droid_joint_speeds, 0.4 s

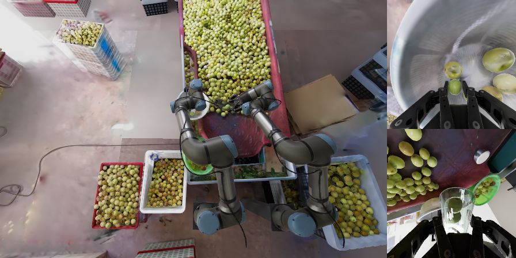R joints -71 -147 -61 -64 148 107, 724 95 234, -31 78 -54, -94 -17 29, 62. L joints -75 -143 -65 -68 105 8, 747 390 132, -14 22 -97, 10 -97 -23, 41. Camera 205 330 1432, 28 1 -96, 2 -100 0

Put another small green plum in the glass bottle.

[0.00, 0.00, 0.00, 0.00, 0.00, 0.00, 0.76, 0.00, 0.00, 0.00, 0.00, 0.00, 0.00, 0.56]
